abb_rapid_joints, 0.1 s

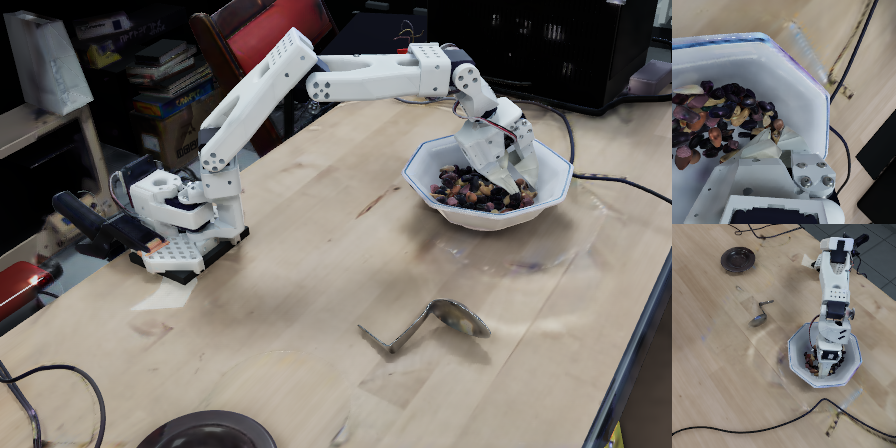R joints -44 48 -42 55 8, 251 238 35, 34 33 -88, 58 66 47, 14. Camera 464 -387 430, -49 66 -57, 83 56 -7
MoveAbsJ [-43.5,48.4,-41.8,55.3,7.6], vmax, fine, tool0;
g_MoveTo 14.4;

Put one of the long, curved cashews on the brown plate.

MoveAbsJ [-43.3,49.9,-44.1,57.2,7.2], vmax, fine, tool0;
g_MoveTo 13.3;
